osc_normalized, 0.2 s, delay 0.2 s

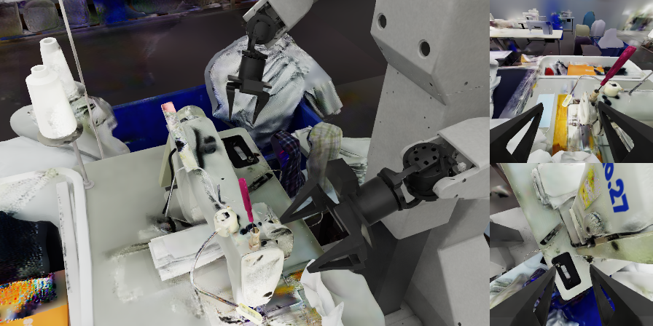R 346 -243 157, 33 29 -90, 91 -37 21, 55. L 439 233 270, 93 -3 -37, -3 -100 3, 89. Camera 666 594 781, -27 -71 -65, -93 37 0

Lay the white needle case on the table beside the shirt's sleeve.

[-0.011, -0.089, -0.155, -0.222, 0.146, 0.225, -0.25, 0.000, 0.000, 0.000, 0.000, 0.000, 0.000, -0.99]
